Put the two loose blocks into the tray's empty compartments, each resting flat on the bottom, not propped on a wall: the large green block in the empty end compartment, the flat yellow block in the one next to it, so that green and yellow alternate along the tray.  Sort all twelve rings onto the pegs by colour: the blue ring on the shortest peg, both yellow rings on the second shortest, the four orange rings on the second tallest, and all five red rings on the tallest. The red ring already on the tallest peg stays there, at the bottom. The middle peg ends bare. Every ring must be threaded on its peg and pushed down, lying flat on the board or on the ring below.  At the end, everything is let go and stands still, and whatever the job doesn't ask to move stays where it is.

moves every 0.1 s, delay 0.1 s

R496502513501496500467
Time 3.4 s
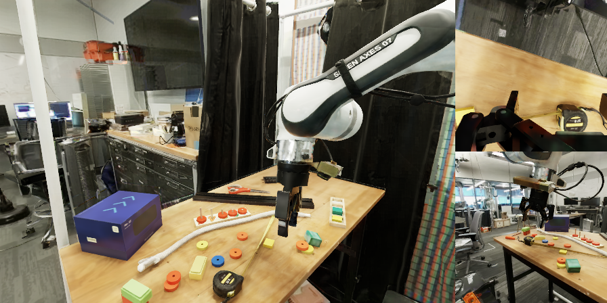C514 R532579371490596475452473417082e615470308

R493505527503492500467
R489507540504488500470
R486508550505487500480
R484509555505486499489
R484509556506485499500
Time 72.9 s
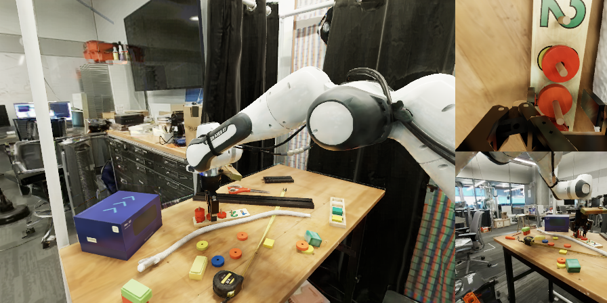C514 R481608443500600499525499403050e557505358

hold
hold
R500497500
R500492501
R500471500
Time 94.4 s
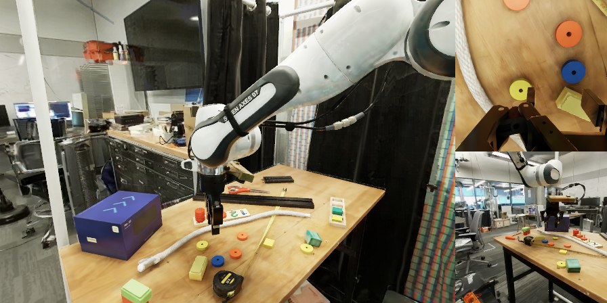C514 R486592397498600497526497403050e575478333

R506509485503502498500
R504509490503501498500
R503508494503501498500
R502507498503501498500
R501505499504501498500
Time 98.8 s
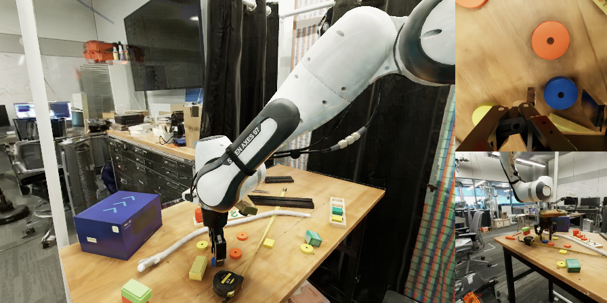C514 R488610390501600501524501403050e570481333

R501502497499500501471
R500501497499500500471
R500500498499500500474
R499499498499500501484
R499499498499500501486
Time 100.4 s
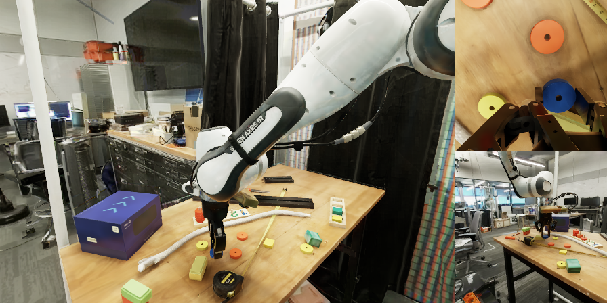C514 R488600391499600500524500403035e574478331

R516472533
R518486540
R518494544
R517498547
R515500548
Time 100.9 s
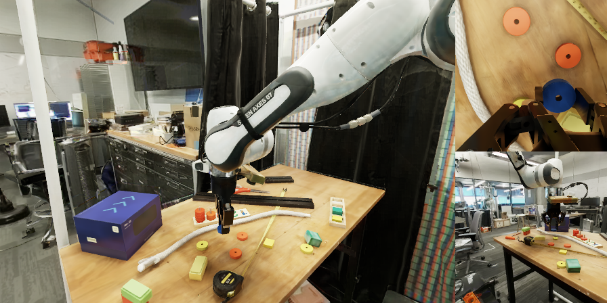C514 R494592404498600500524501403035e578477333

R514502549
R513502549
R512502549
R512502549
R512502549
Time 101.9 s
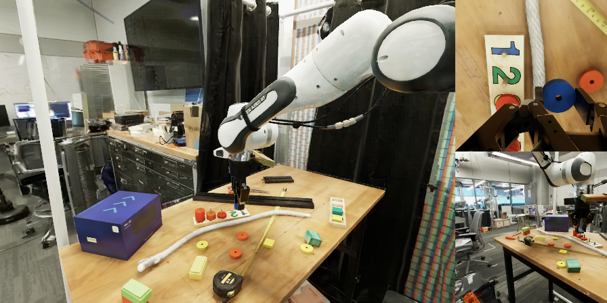C514 R507592437498600500524501403035e574484345

R508502537
R505509531
R502515525
R500515520
R499517515
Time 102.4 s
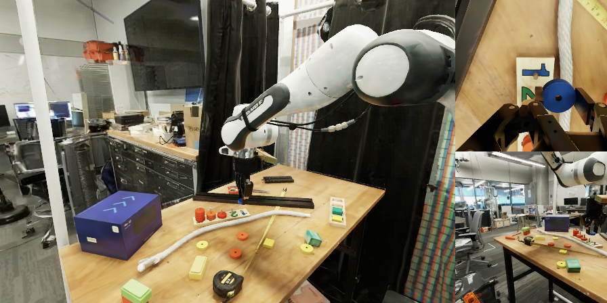C514 R510595446498600500524500403035e573488351

R498516512
R498515510
R498513510
R498512510
R497511511
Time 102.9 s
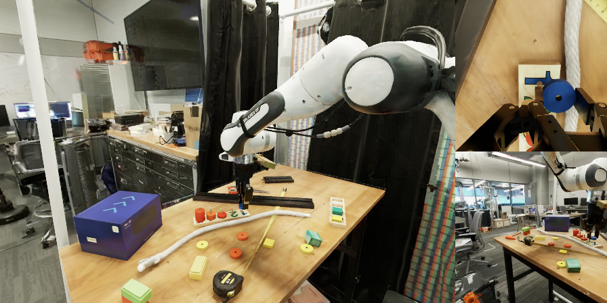C514 R511600447500600498524498403035e571491354

R497511511
R496511511
R496508511
R497506511
R497503511
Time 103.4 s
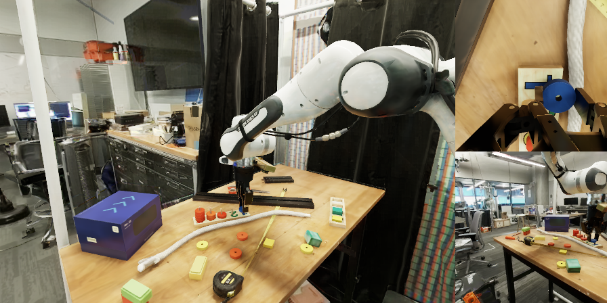C514 R511603447500600498524498403035e570492355

R497502511
R497502510
R497502510
R497502509
R498502507
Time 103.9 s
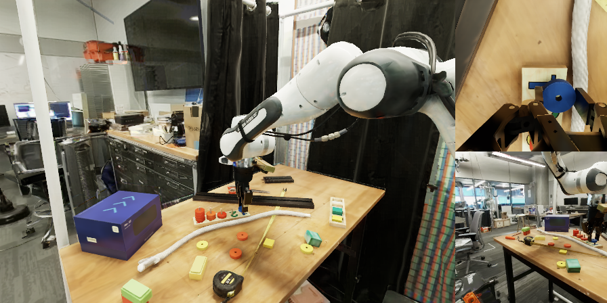C514 R510603449500600499524499403035e569492355

R499501504
hold
hold
hold
hold
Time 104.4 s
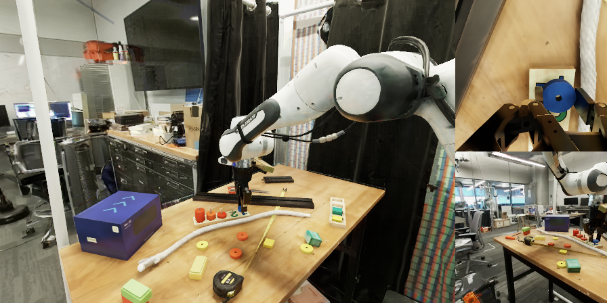C514 R510604450500600500524500403035e569494356

R501499498
R501499498
R501500498
R501500498
R501500498
R501500498
R501500498
R500501501
R499502503
R499502503
R499503503
R499503502
R499503502
R498503502
R498503503
R498503503
R498503503
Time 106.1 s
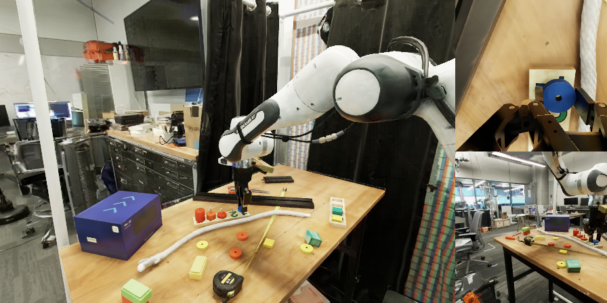C514 R510605450500600499524499403035e568494356

R498502503
R499501502
R499502501
R499502501
R499503501
R500503501
R500504501
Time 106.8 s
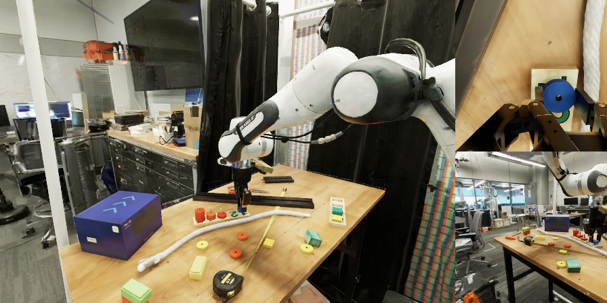C514 R509605451500600500524499403035e568495357

R500504501
hold
hold
hold
R500498500
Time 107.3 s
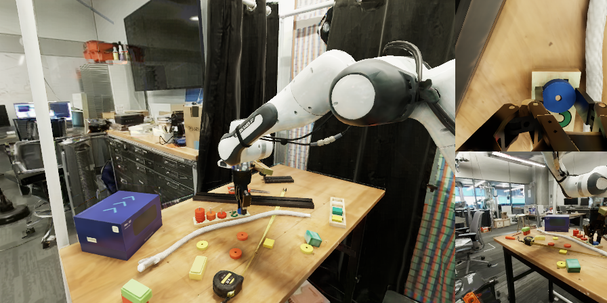C514 R509607451500600500524500403035e568495357

R500498500
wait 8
R501501500
R501503502
R501503502
R501503502
R500503501500500500515
R500503501500499500515
R500503501500499500515
R500503501500499500507
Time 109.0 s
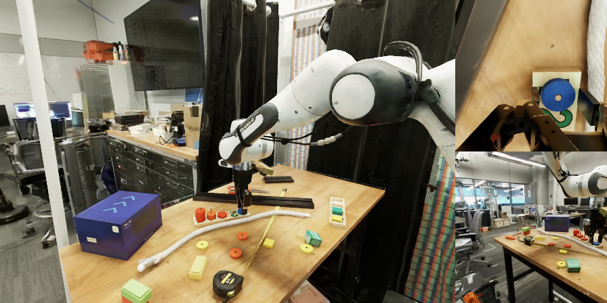C514 R510607452500600500524500403051e568495357

R500503501
R499502500
hold
hold
hold
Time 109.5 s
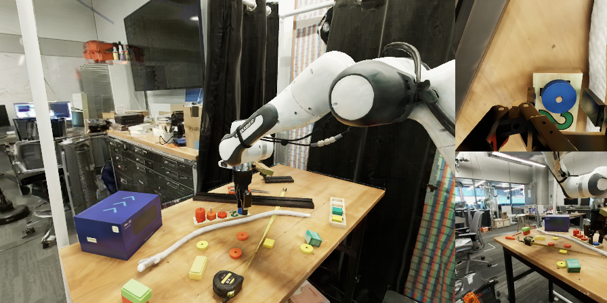C514 R510608452500600500525500403050e568495357

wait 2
R500495501
R500491501
R503473498
R507457495500501501500
R517453486498502501508
R527456478497503502508
R537470468496504503506
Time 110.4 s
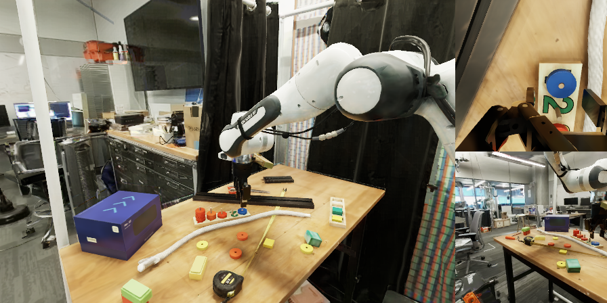C514 R510597453497600502524502403059e571491355

R544484460496505504500
R549493455495505504500
R549497454496505505500
R549498454497505506500
R548498454498505507500
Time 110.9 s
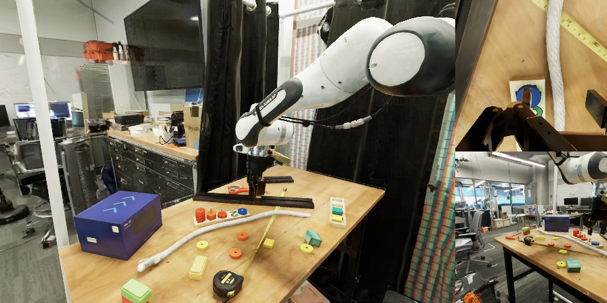C514 R523593443491600497518499402059e581482347

R547497454498505507500
R547497453498505507500
R546496454499504507500
R546497454499504507500
R545497454499505507500
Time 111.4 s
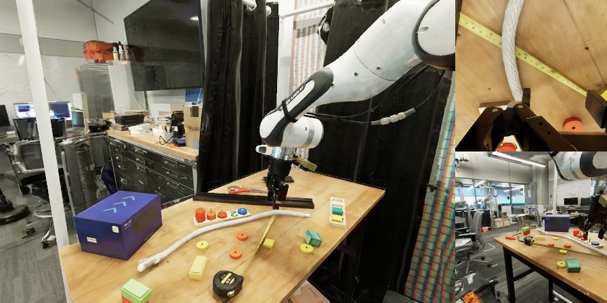C514 R538593432483598496512498401059e591475337

R545497454498505507500
R544497454498505507500
R543497455499505508500
R531498464499503506500
R528499465499503505500
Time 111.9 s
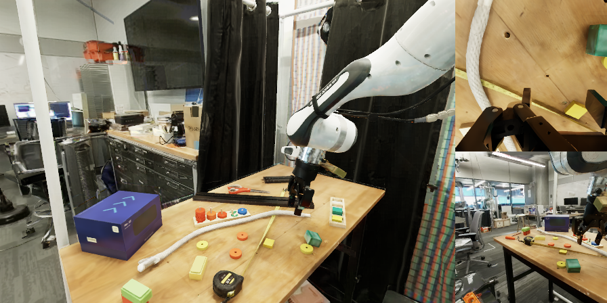C514 R553593421475597495506496400059e601471327

R525500468499503505500
R524501469499503505500
R519501475500502504500
R516502477500502504500
R513502479500501503500
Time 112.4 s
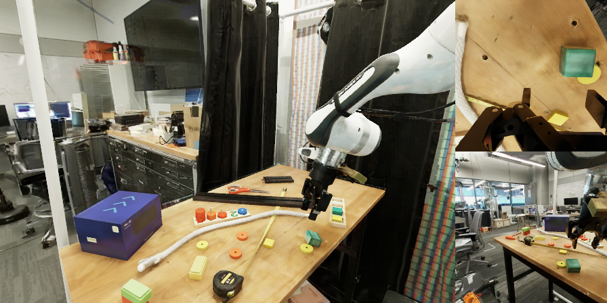C514 R560592415471596495503495400059e607470320

R513503479500501503500
R512503481
R511503482500501503500
R511503482499501503500
R510503483499501503500
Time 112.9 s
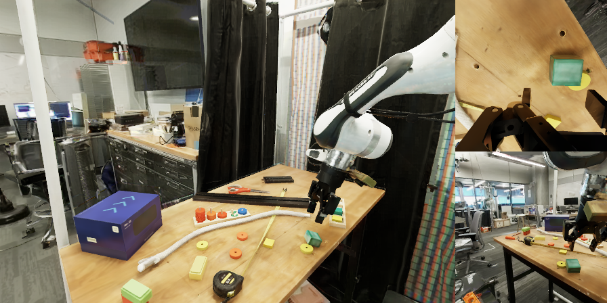C514 R564593411469595495502495400059e610469317

R510503483
R507502485
R505502486
R503501488
R503501488
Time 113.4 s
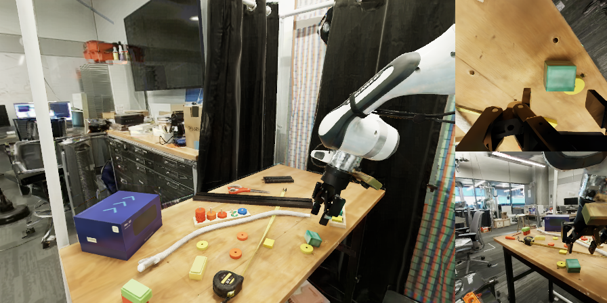C514 R565594410468595495501495400059e611469315

R503502489
R503502489
R502501491
R501500494
R500499497
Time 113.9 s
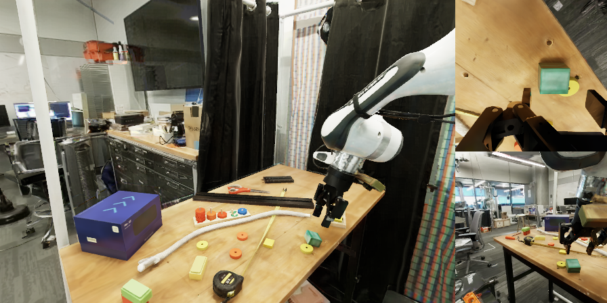C514 R566594407467594494501494400059e612469314

hold
hold
hold
R499501501
R499501501
R499501501
R499501501
R499501501
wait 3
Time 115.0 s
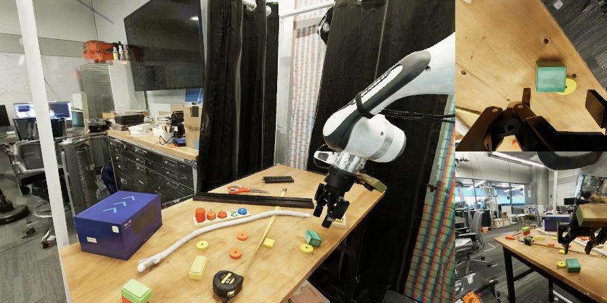C514 R566594407467594495502495400059e612470313

hold
R496511501500501499500
R493518500
R490523499501502499500
R493519497
R494517497
R495514498
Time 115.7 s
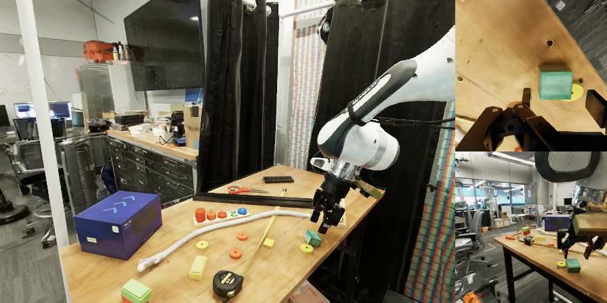C514 R564600407468595496499495400059e610470317

R495512498
R495511498
R497508498
R497508498
R497508498
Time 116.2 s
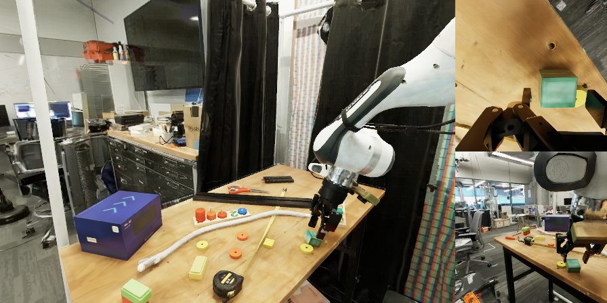C514 R563604407468595496499496400059e608470320

R497506498
R497506498
R497505498
R498504498
R498503498
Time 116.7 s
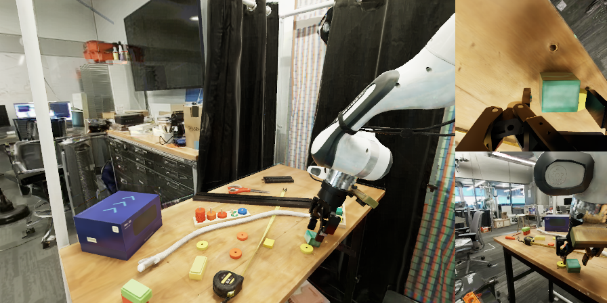C514 R562606407468595496499496400059e607470321

R498502498
R498501498
R499500498
R499500498
R499500498500500500463
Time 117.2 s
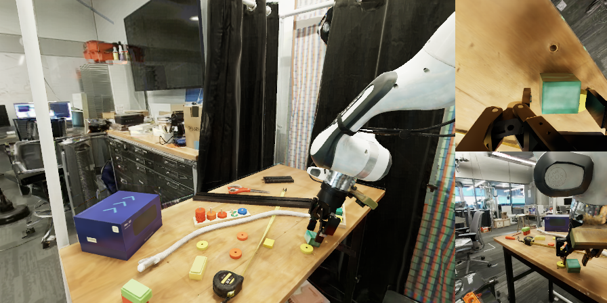C514 R562606407468595496499496400059e606470322

R499500498500500500463
R499499499500500500466
R499499499500500500476
R499499499500500500484
R499499499500500500484
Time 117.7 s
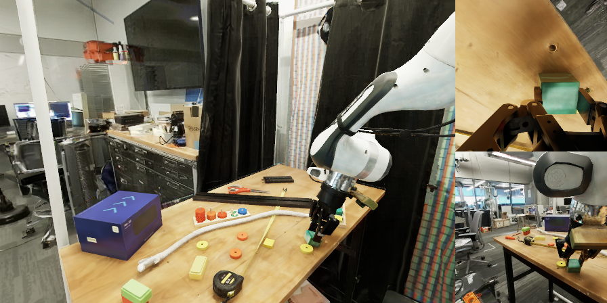C514 R561606407468595496500496400037e607470321

R500499500500500500485
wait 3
R501493500
R501487500
R503469502
R505452504499501500490
R512451510498502499490
R518455517497504498490
R526470525496506496490
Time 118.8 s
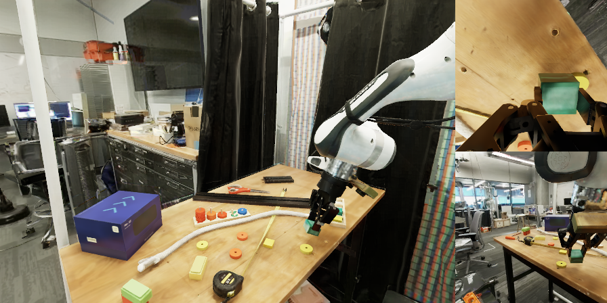C514 R562594410466594499498498400037e610469316

R531484530495506495490
R534494535494507494490
R535500539493507493490
R536503541493507493490
R536504543493507492490
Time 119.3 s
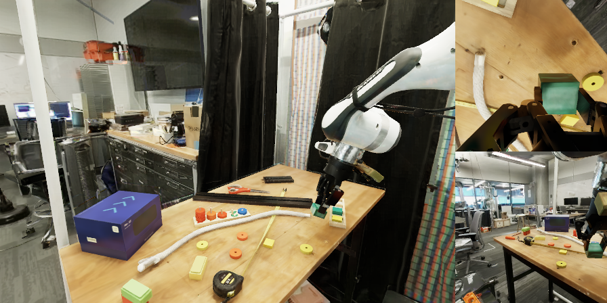C514 R572589421468595500488496401037e610470318

R536504543493507492490
R536504543492507492490
R537503543492507492490
R537503544493507492490
R538503544493507492490
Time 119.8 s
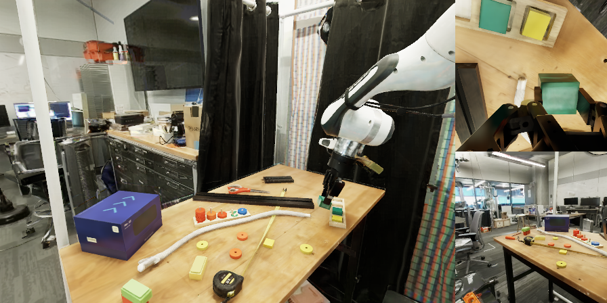C514 R582589435472596500478494403037e605472330

R537503543493507493490
R537503543492508493490
R536502543493508493490
R535502544493508493490
R534502544493508494490
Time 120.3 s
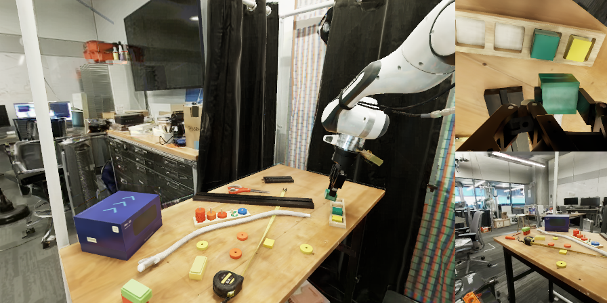C514 R594590450478597499469492405037e601476342

R534503543493508494490
R533505542493508495490
R524504532494506496490
R519512526494505497490
R515517521495504497490
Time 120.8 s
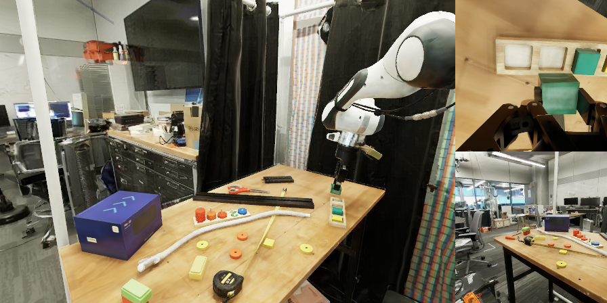C514 R604591462482598498461491408037e599481353

R512518517495503498490
R511519513495502498490
R509517511496501499490
R507514509497501499490
R506512508
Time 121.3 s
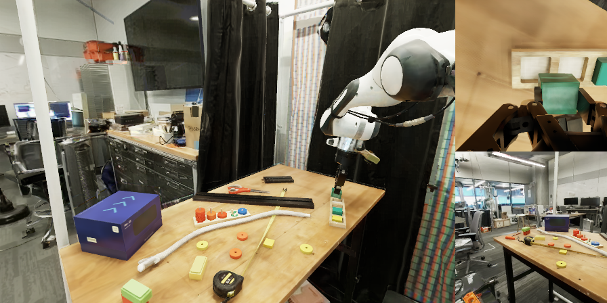C514 R607598465483599496459489410037e598486359

R505510508
R506509508
R506510509
R506510509
R505508509
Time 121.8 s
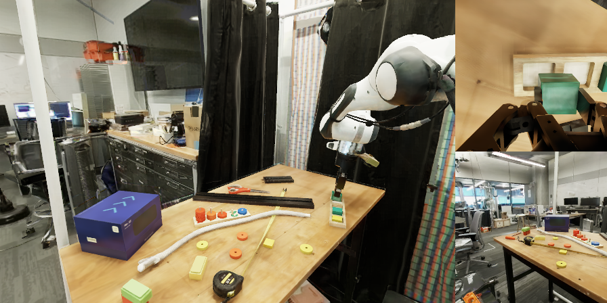C514 R607601466483598495458488410037e597487361

R505506509
R504503509
R504502508
R504502508
R504502508
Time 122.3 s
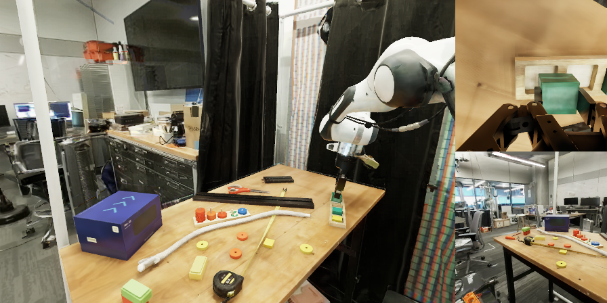C514 R608602466483598494458488410037e597488363

R503502507
R502502504
hold
hold
R499498498
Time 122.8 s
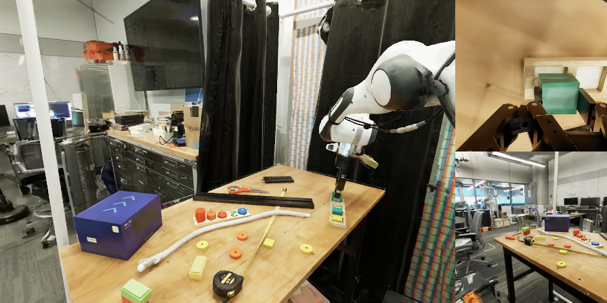C514 R609603468484599495459489410037e597489364

R499498498
R499498497
R499498497
R499498497
R500498498
R500498498
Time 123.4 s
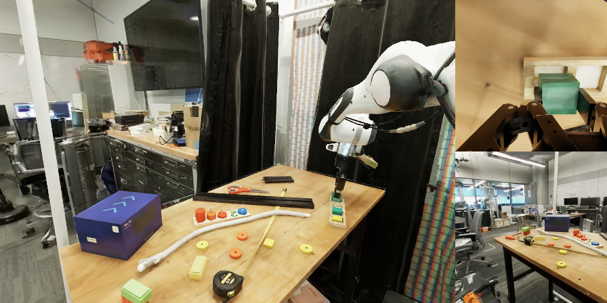C514 R608603468484599494459488410037e597490364

R500499498
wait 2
R500501499
R501503500500499500490
R501503500
R501503500
R503503501
R506503502
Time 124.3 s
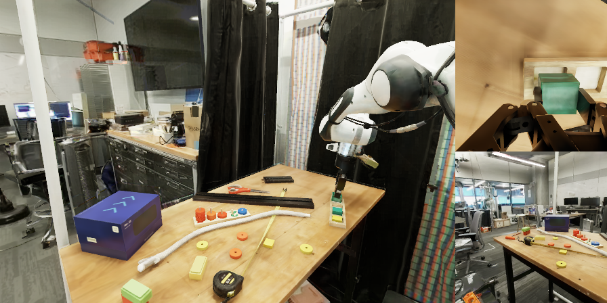C514 R609603468484599494459488409037e597490364

R507503503
R507503503
R505503504
R502504504
R501504504
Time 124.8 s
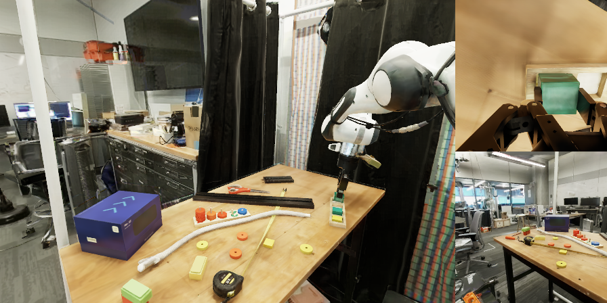C514 R611603468484598494459488409037e598490364

R500505504
R500505504
R500506504
R500507504
R500508504
R500509504
R500511504
R500511504
R500511504
R500511504
R500511504
R500511504
R500511503
R500511503
R500511502
R500510502
R500510502
R500510502
R500510502
R500510502
R500506502
R500502501
R500498500
R500494500
R497495500
R494496500
R493497499
